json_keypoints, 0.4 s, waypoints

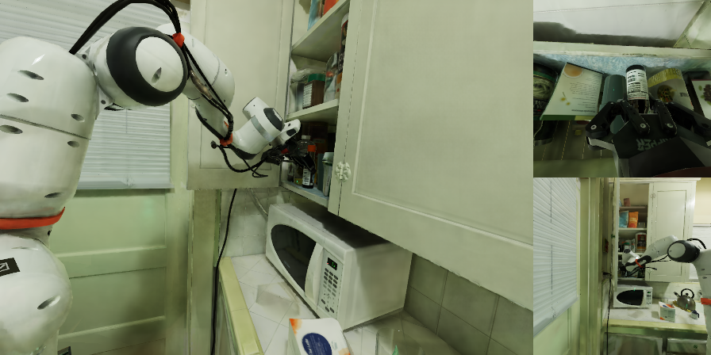R 784 72 435, 71 -31 -64, 40 92 0, 47. Camera 53 -404 503, 71 69 -13, 70 -71 7
{"arm": {"points": [699.4, 108.5, 511.4, 770.6, 40.8, 434.7, 797.6, 102.4, 434.9]}}

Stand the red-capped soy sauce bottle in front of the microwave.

{"arm": {"points": [610.1, 134.5, 524.5, 689.5, 85.5, 447.9, 700.3, 109.9, 448.1]}}
